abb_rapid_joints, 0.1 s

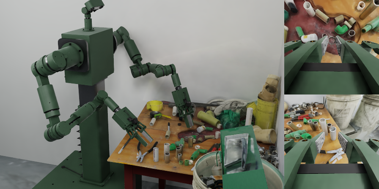R joints 118 -71 13 112 -24 -98 -92, 475 -305 89, 81 -19 -56, -25 -97 -5, 40. L joints -131 -115 135 -56 -3 77 -25, 617 41 55, 39 -20 -90, -45 -89 0, 23. Camera 951 -1675 871, -32 88 -34, 94 35 0
T_ROB_R: MoveAbsJ [118.4,-71.1,13.1,112.0,-24.2,-98.4,-91.8], vmax, fine, tool0;
T_ROB_R: g_MoveTo 39.7;
T_ROB_L: MoveAbsJ [-130.7,-114.8,135.0,-56.3,-3.2,77.3,-24.7], vmax, fine, tool0;
T_ROB_L: g_MoveTo 22.8;

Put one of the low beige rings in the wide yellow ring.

T_ROB_R: MoveAbsJ [118.1,-76.6,18.8,116.2,-17.4,-101.7,-90.8], vmax, fine, tool0;
T_ROB_R: g_MoveTo 42.0;
T_ROB_L: MoveAbsJ [-121.4,-110.4,138.2,-77.3,3.8,87.7,-32.5], vmax, fine, tool0;
T_ROB_L: g_MoveTo 16.1;
